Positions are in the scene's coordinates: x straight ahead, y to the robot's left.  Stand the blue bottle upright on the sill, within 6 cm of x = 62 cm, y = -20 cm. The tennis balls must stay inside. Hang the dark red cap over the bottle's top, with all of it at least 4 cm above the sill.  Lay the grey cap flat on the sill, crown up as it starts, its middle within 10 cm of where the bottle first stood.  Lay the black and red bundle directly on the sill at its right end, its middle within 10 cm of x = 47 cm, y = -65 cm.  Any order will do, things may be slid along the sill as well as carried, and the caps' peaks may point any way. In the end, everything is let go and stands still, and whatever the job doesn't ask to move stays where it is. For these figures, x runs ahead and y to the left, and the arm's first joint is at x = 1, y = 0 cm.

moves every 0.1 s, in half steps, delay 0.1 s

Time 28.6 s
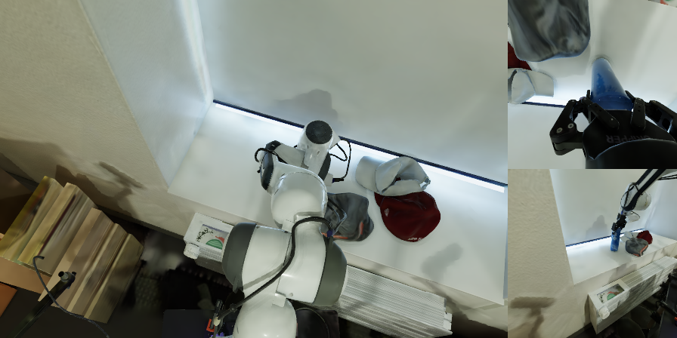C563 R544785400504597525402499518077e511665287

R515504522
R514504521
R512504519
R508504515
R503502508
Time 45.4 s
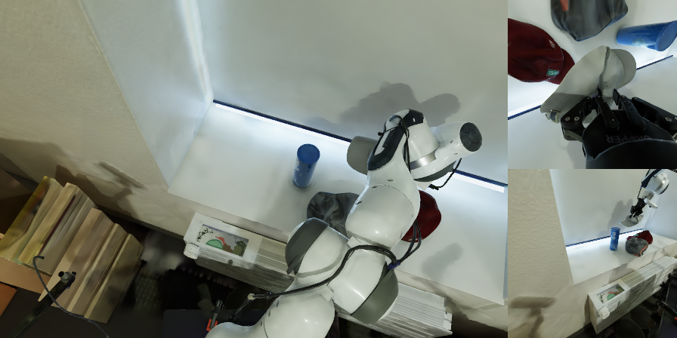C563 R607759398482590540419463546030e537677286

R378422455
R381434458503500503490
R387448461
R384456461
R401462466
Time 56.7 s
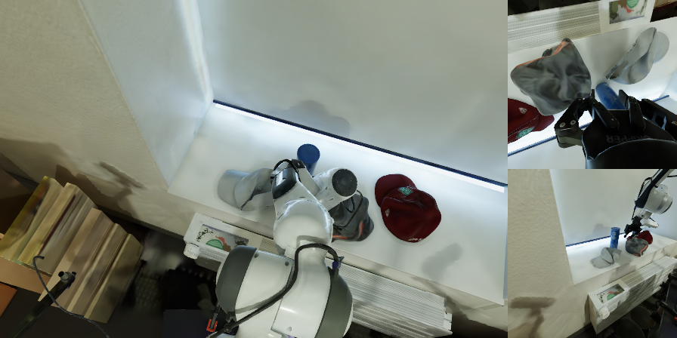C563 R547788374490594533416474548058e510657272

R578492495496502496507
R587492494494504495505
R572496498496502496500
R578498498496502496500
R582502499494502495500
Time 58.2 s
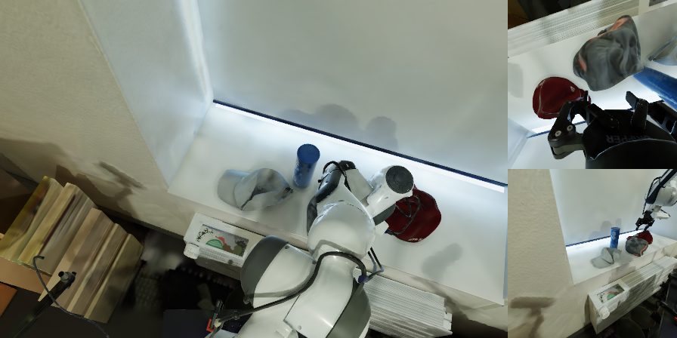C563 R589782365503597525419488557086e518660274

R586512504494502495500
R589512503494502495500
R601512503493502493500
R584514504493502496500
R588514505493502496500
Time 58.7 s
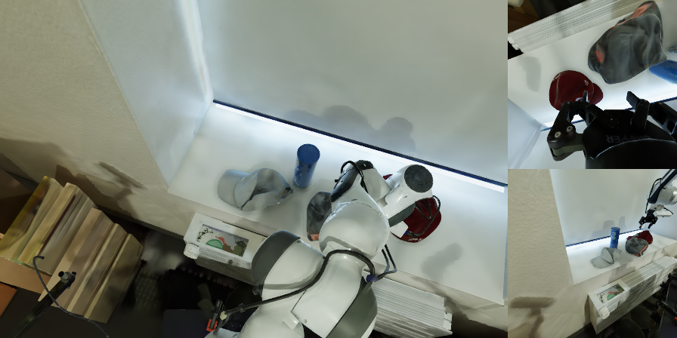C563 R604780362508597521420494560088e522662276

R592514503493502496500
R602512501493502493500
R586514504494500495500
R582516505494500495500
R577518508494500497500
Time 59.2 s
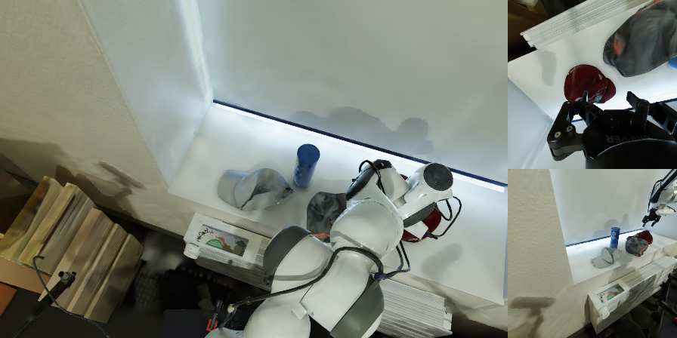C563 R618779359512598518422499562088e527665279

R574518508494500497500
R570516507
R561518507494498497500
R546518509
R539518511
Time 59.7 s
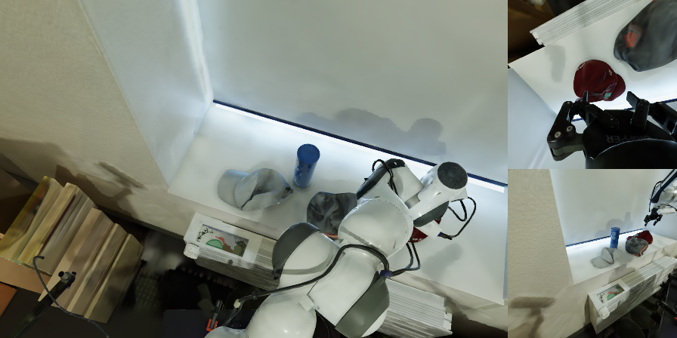C563 R628778357515598515423502564088e531669281

R534520513499498499500
R536518511
R536518508
R536518508497498500500
R536518508
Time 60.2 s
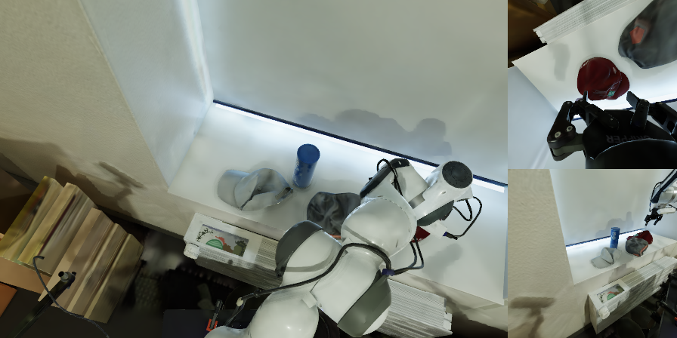C563 R632778357516598515423503564088e532670282

R532520510
R525520512
R519522512
R516520512
R515520511
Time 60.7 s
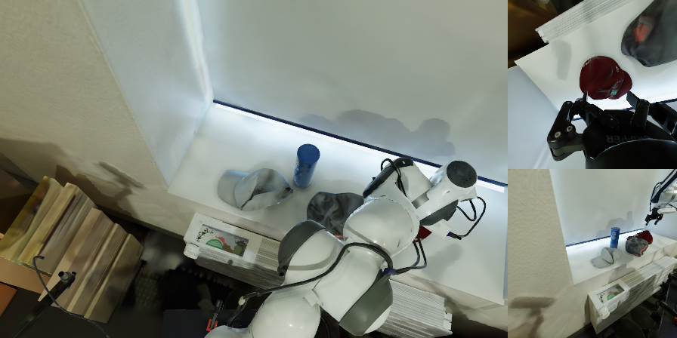C563 R634778357516598514424504565088e534672283

R515520511
R513518509
R510514509
R505508507
R500500506
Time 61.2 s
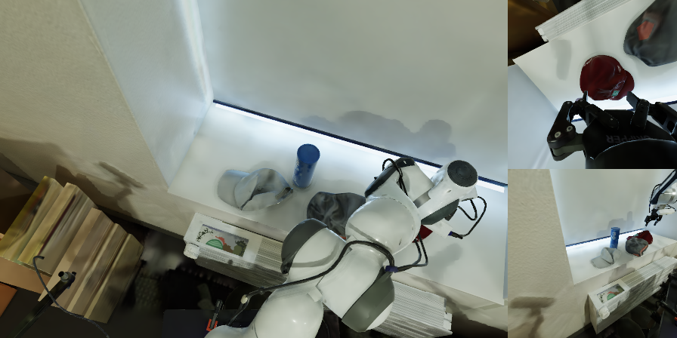C563 R636781358516598513423504564088e535674284

R497496503
R496494502
R494496500
R494498497
R494498497
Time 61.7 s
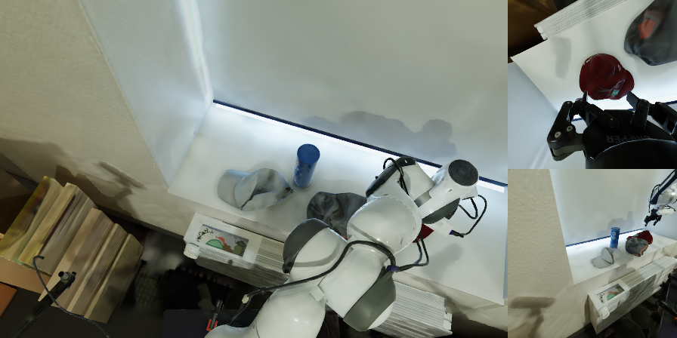C563 R637781359516598513423504563088e536674285

R496498496
R496498496
R496498496
R496498496
R494498497
R494498497
R494498497
R494498497
R494500497
R496500499
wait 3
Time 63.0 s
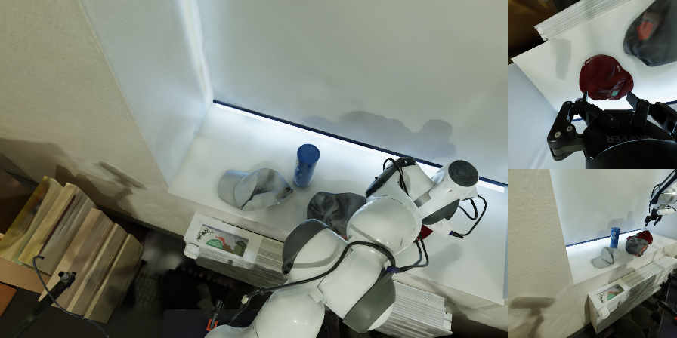C563 R636781358515598513423504563088e536674284

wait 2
R501524499497502500500
R498546496494504503500
R498574493489504506500
R500592494488506508500
R504584498489506506500
R510576504490506505500
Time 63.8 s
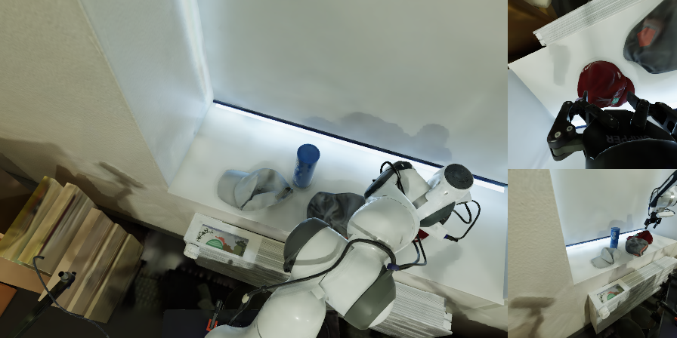C563 R633789355512599509423503563088e537676286

R516562509493506502500
R519544515496506502500
R520540516497506500500
R522538517
R522536517
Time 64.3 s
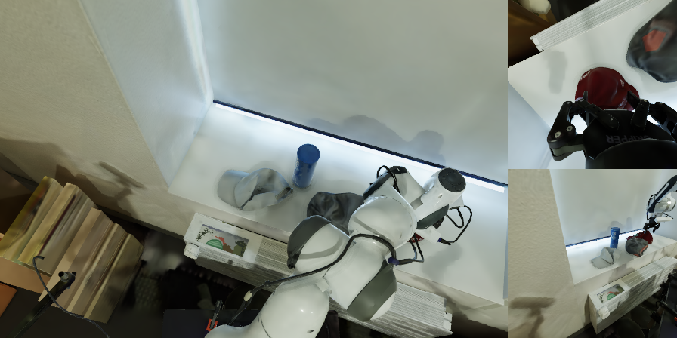C563 R632798354509599506423504564088e539680289

R522532517
R523530519
R523528519
R525530517
R525532517
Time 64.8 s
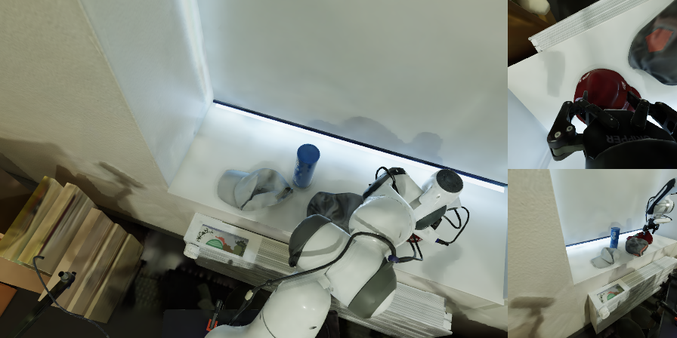C563 R632802354509600504423504564088e540682290

R526530519503504497500
R526524519503504497500
R526518519503504497500
R526514519503504497500
R525512517503504497500
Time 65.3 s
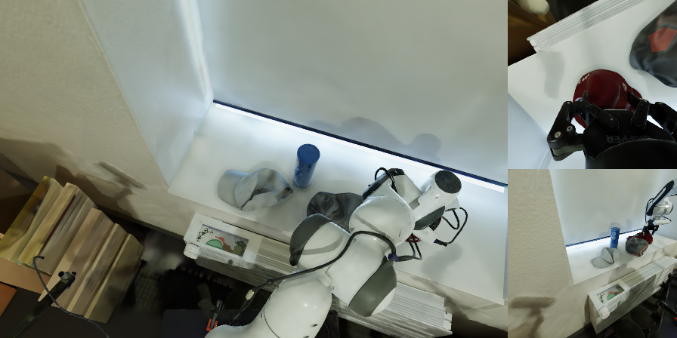C563 R632804354508600504423504564088e541684291

R525512517503504497500
R522514515503504497500
R517512511
R510508507
R504502504
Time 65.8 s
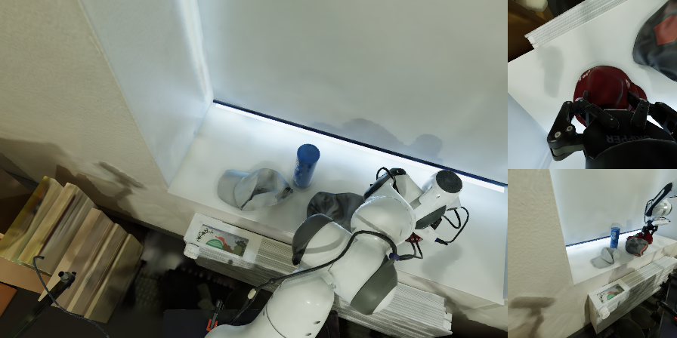C563 R635806356509599505424504565088e542686292

R499496501
R497494500
R496494499
R496496496
R496496496
R496496496
R496496496
R496496496
R496496496
R496496496
R496496496
R496498496
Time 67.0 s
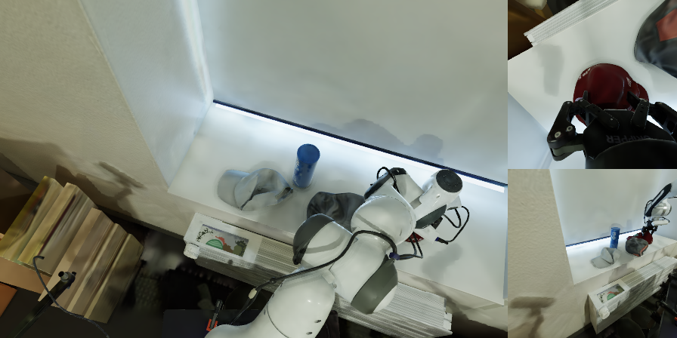C563 R636806357510599505425504566088e543687292

R494500495
R494500495
R496500496
hold
hold
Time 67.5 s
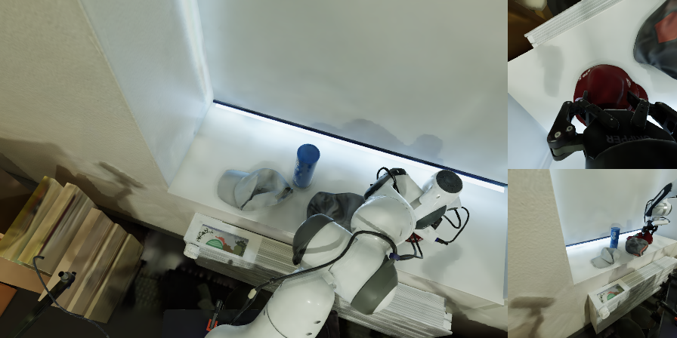C563 R636806356510599505425504566088e542687292

hold
hold
hold
R500502503500500500460
R500502503500500500460
R500502503500500500461
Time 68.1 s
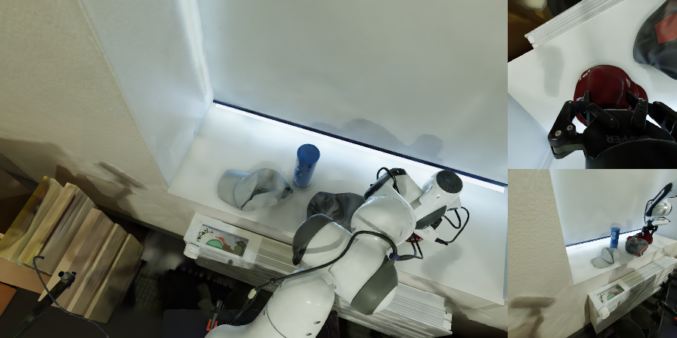C563 R635805356510599505425504566080e542686292

R500502500500500500470
R500504500500500500472
R500504500500500500473
R500504500500500500473
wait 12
R500478500
R500450500
R486408503
R472368507500498500490
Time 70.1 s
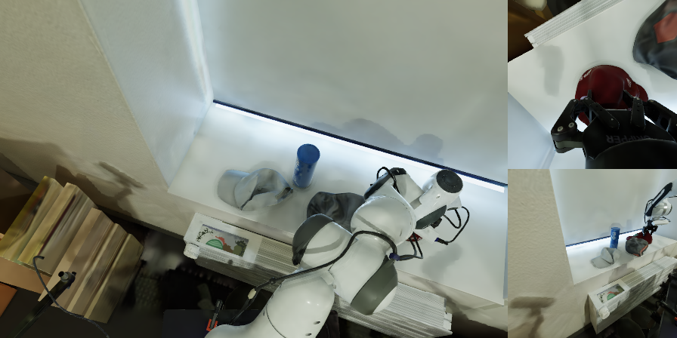C563 R636804357510599506425504566072e541685291

R440344512500494500490
R413338512500492500490
R424380500
R412392495499496501490
R406396493497496503490
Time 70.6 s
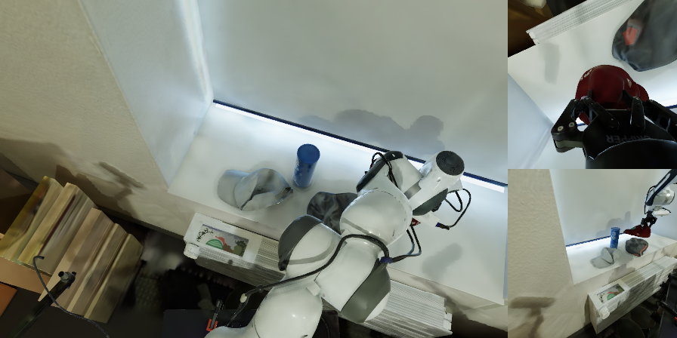C563 R626783364510599510421502562070e533674287

R397386497499494501490
R385374503499494501490
R380366506500492500490
R378364505500492500490
R376372508500492500490
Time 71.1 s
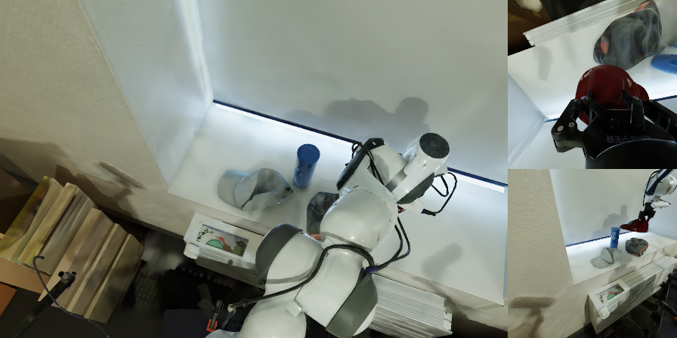C563 R607767369508599512418500557070e523664279

R374380509500492500490
R383406515500494500490
R397432517501494499490
R409452519501494499490
R438466508
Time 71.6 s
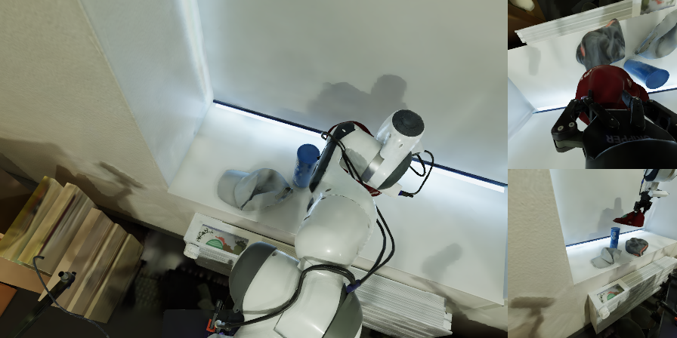C563 R585751376506599516414497552070e513657271

R445482515500498497490
R446492523500498497490
R439498534501496496490
R453496530
R456504536503498494490
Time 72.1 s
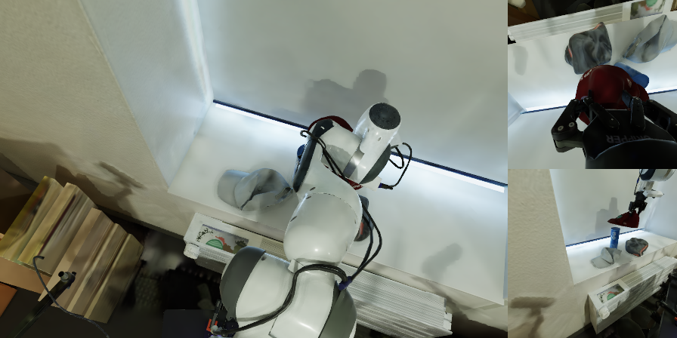C563 R571752381504598517412495548070e511656270

R459514541503498494490
R455526549503496494490
R468522541
R466526545501498496490
R465526550503498494490
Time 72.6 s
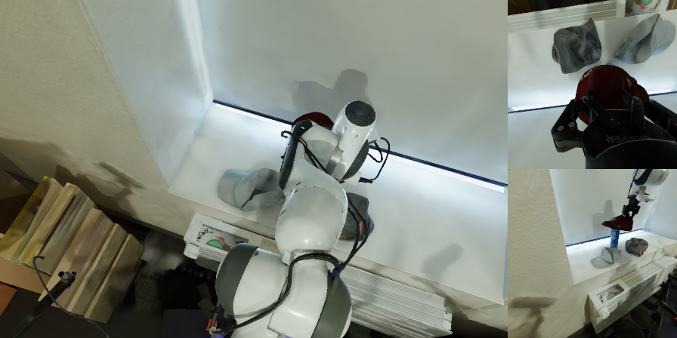C563 R561757388503598519410495544070e509657273

R456534557503498497490
R464536548
R473556541500498497490
R487562534
R497554530501500496478
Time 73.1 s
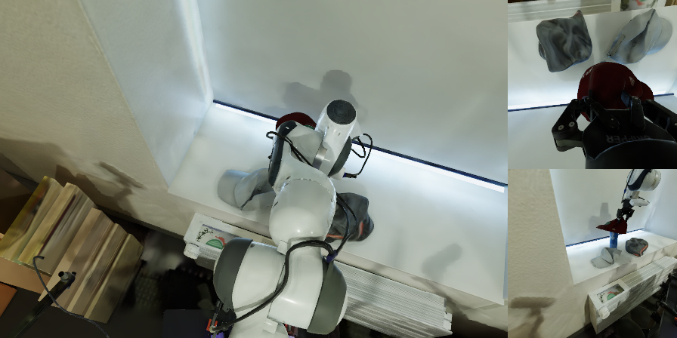C563 R552764395503598520409494541068e508659277

R502542524503502497479
R506530517503502497479
R509520511
R509510511
R507506510
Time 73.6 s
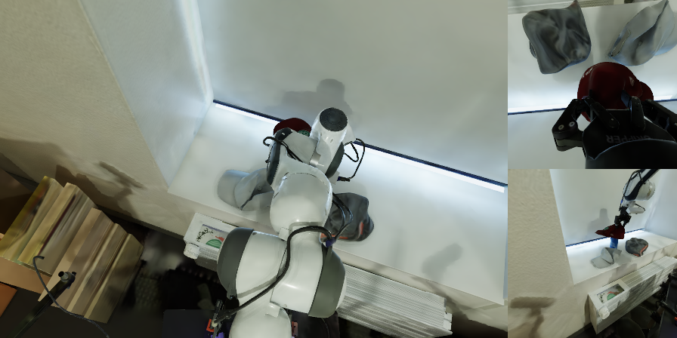C563 R551774397504598520409495541067e509662283

R507506510
R506508508
R506512505
R506516505
R506516503
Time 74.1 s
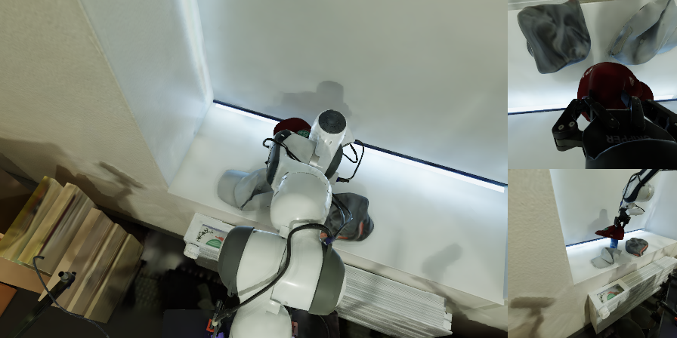C563 R551776398504598521409495541067e509663284

R507514501
R506512500
R506510497
R506510497
R506510497
R506510497
R504508498
R504508498
R506508497497502500522
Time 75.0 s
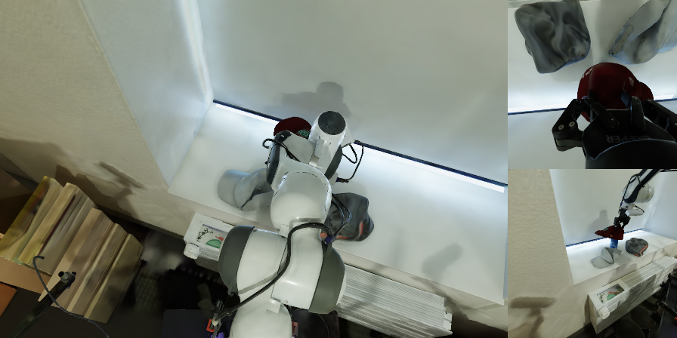C563 R551776398505597522409495541067e510663284

R504508498497502500522
R504508498497502500522
R507500501499502501512
R507490504
R507484507
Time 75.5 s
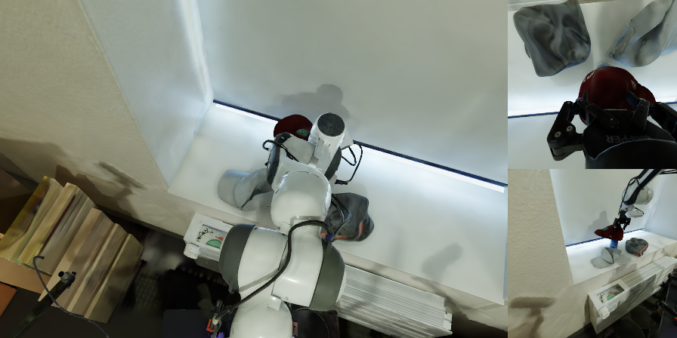C563 R551779397504598520409495541088e510664285

R505484507
R502486507
R499490504
R497494500
R497496497
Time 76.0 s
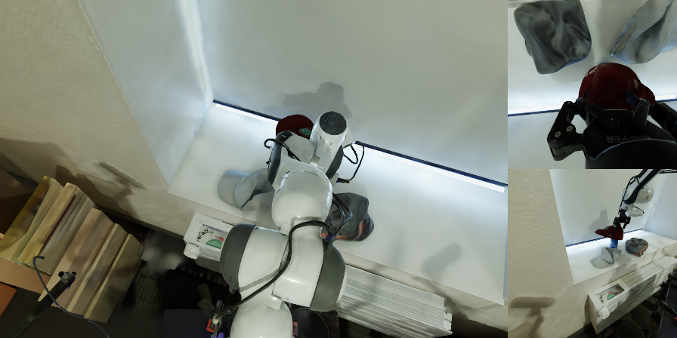C563 R552778399505598521409495542088e510664285

R496498496
R497498497
R497500497
hold
hold
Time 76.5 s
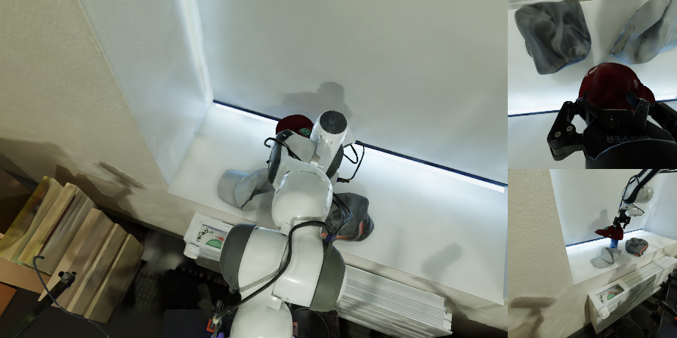C563 R552778398504598521409495542088e510663285

R497476492
R497452486
R491430456500502497500
R486418430501506496500
R483446403501508493500
R480478383500508492500
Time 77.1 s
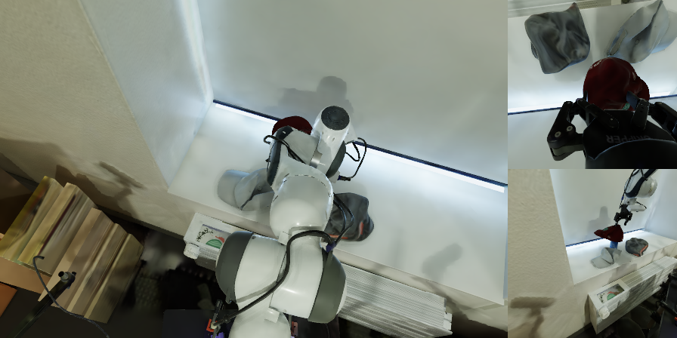C563 R551768395504598521410494543088e509660279

R478508376500508492500
R482516407500506492500
R484520420502506491500
R486518433504506493500
R487516437505506491500
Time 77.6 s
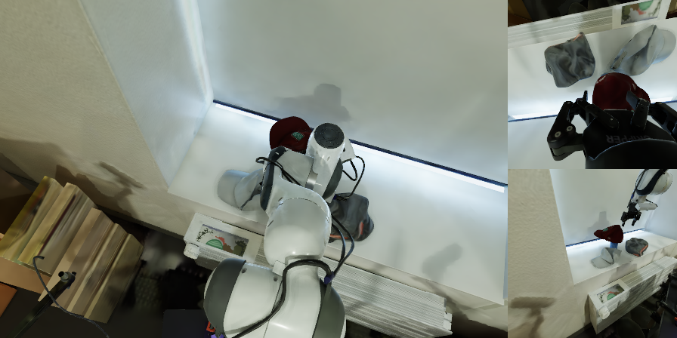C563 R548767379507598519412497548088e505654266

R488514442505504491500
R489510449505502491500
R491506465505500494500
R493506472505500494500
R495506476505500494500
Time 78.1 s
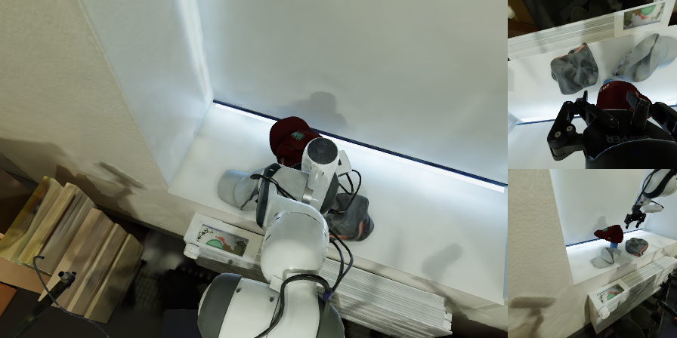C563 R546769371509598519414499550088e504652260

R495506476505502494500
R495506476505502494500
R495506476505500494500
R493506478505500494500
R496506483504500496500
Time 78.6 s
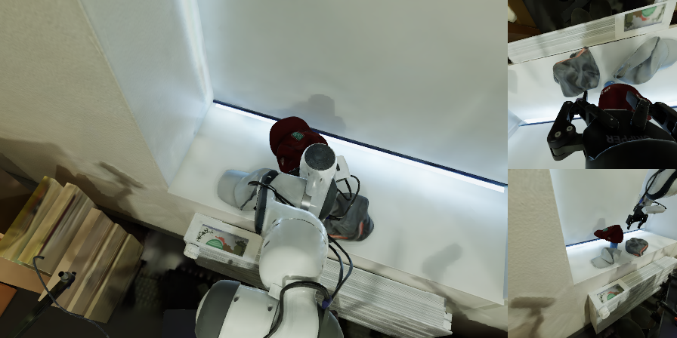C563 R546770367511598519414500552088e503651257

R497504489504498496500
R498502493506498497500
R498502496506498497500
R498502496504498496500
R498504496504498496500
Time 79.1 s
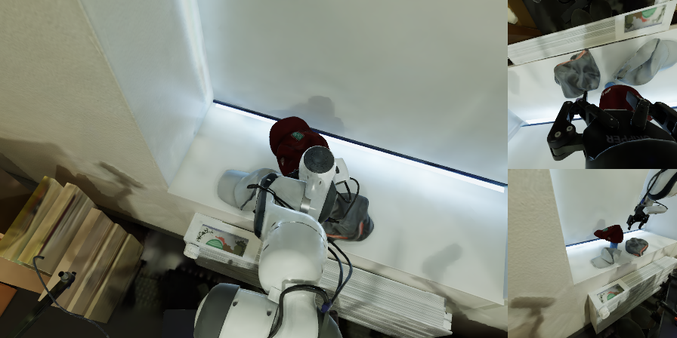C563 R545770366511598519415500552088e503651256

R497504497
R497502497
hold
hold
hold
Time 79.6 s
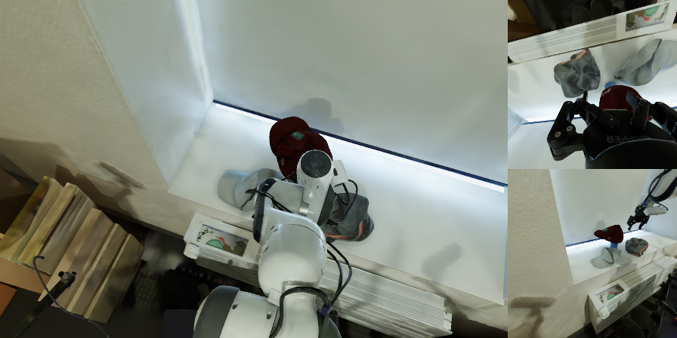C563 R545771365512597520414500551088e503651255

hold
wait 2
R498512496499514504500
R495524490499526510500
R492538485498540514483
R489548482495546517483
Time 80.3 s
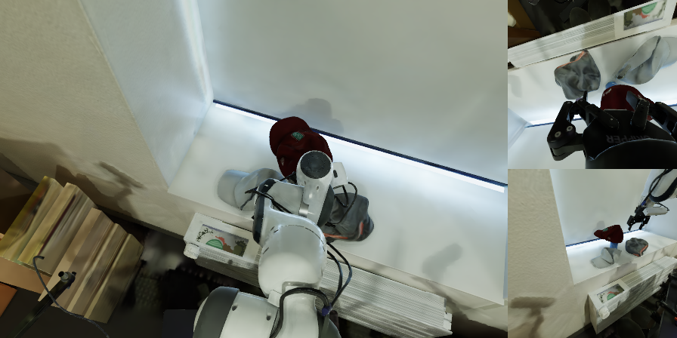C563 R545771364512597520418499557086e503651255

R487554482495550520486
R488556484494552521500
R488556484494554521500
R488556484492554523500
R488560484494556521500
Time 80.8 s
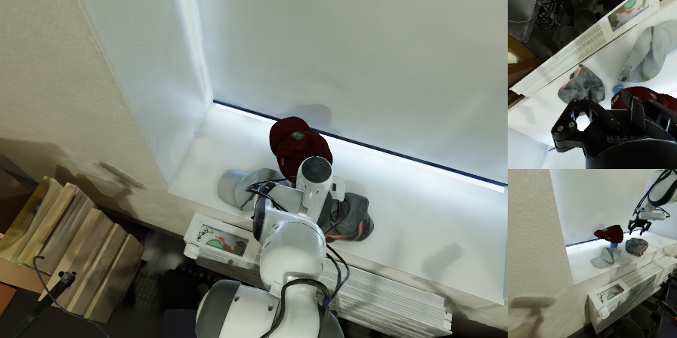C563 R542779360507599515440492580070e503652258

R488562484494556521500
R490574488494556519500
R491582492495556517500
R496596499498554514500
R499608504498552511500
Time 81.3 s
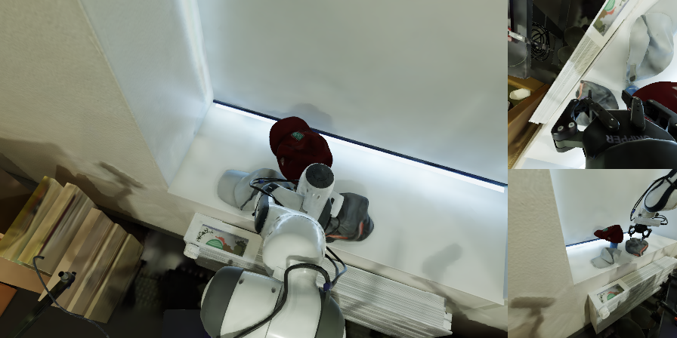C563 R540790357501599511471490595070e505653264

R499594507499542507500
R499598513499538504500
R499600516499538504500
R499596518499536504500
R516590518500532503500
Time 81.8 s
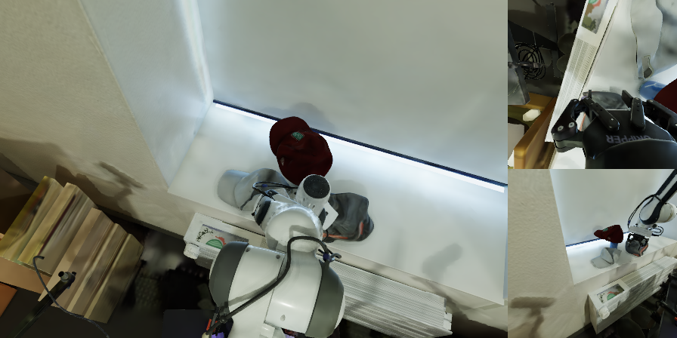C563 R540805356501599511497489599070e507658276

R531584520500530503500
R555562518500520503500
R573542515500514503500
R594526513500508503500
R604516511
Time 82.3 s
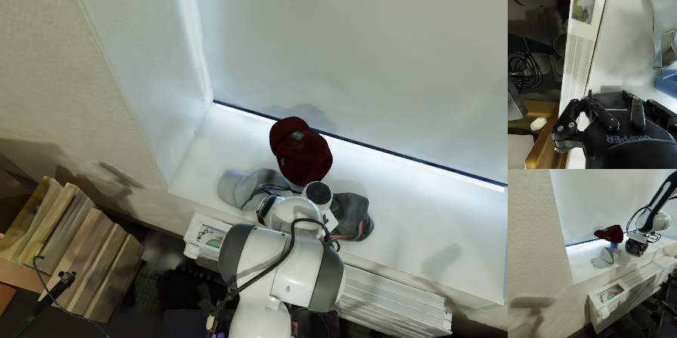C563 R547815356503599510511489599070e510664285

R588514511
R587516506
R587518506497498506500
R575518507496498507500
R581518507496498507500
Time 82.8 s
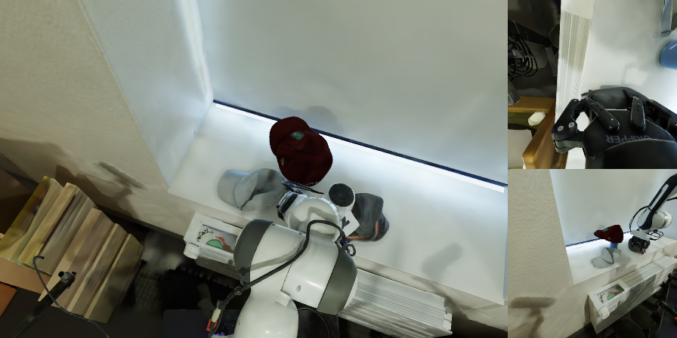C563 R563815355504599511512488599070e516666286

R588518505499498507500
R579518505499498507500
R585518505499498507500
R589520506499498507500
R578520507499498507500
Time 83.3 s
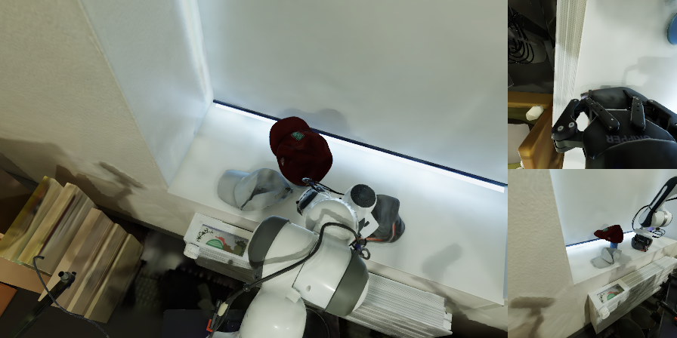C563 R578815354505599511512489599070e522669287

R585520508499498507500
R589520506499498507500
R581520507499498507500
R588520505499500507500
R592520506499498507500
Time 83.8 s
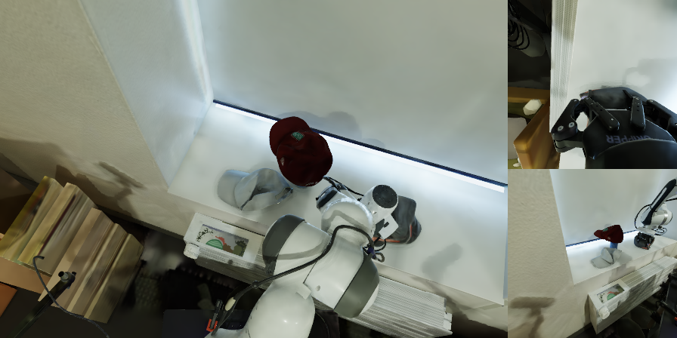C563 R593815354505599510512489599070e528672288

R582520508500498508500
R588520508500498508500
R594520507500498508500
R582520508500498508500
R582522508500498508500
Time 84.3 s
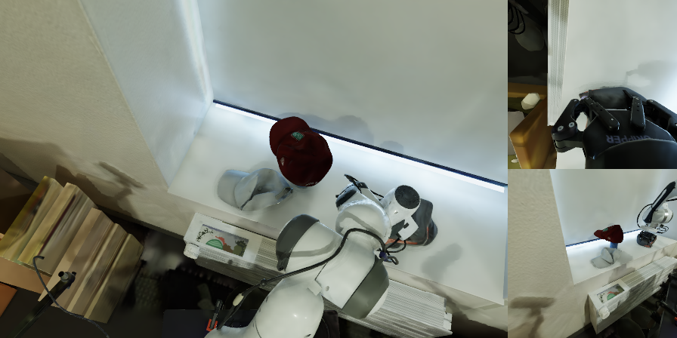C563 R607815353505599510512490599070e534677289

R574522508502498507500
R567522510502498507500
R558522510502498507500
R544522511502498507500
R537520510502498507500
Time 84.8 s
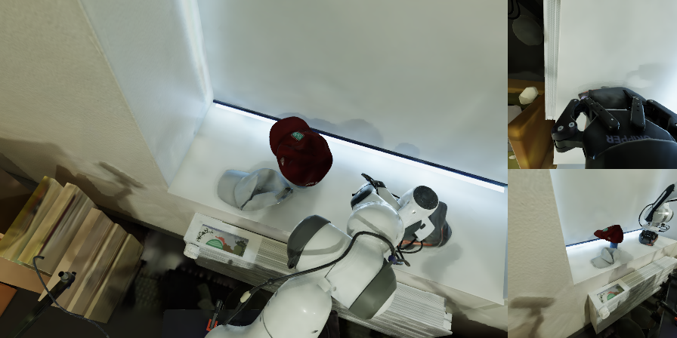C563 R619815352505599509513490599070e539681289

R533520509503498508500
R530520509502498510500
R530518506502498510500
R530518506502498507500
R529518507502498507500
